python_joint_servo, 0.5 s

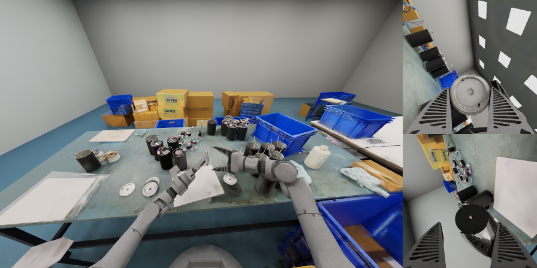R joints -57 -12 10 -106 148 -37 -61, 539 -55 247, 55 77 -33, -55 4 -83, 118. L joints 53 15 15 -74 -71 15 -49, 561 -2 217, 67 -70 25, -45 -11 89, 88. Base. Camera 55 24 733, 84 -1 -55, -1 -100 -1
right.servo_j([-0.986, -0.204, 0.173, -1.852, 2.588, -0.640, -1.066])
right.gripper.move(0.118)
left.servo_j([0.930, 0.263, 0.260, -1.289, -1.242, 0.266, -0.863])
left.gripper.move(0.088)
base.move(0.000, 0.000, 0.000)

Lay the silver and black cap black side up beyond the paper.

right.servo_j([-0.984, -0.216, 0.165, -1.844, 2.597, -0.625, -1.059])
right.gripper.move(0.120)
left.servo_j([0.929, 0.263, 0.260, -1.288, -1.242, 0.266, -0.865])
left.gripper.move(0.073)
